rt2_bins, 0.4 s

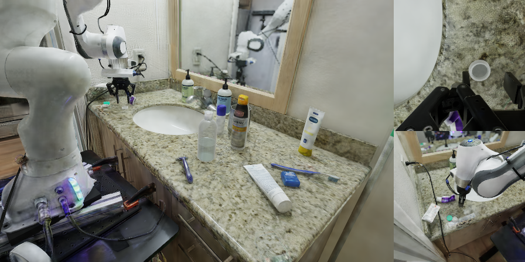R 413 384 41, 1 3 -100, -76 65 1, 48. Camera -99 -579 382, 67 60 -44, 67 -74 3

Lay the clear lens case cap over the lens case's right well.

0 128 128 128 127 128 127 115
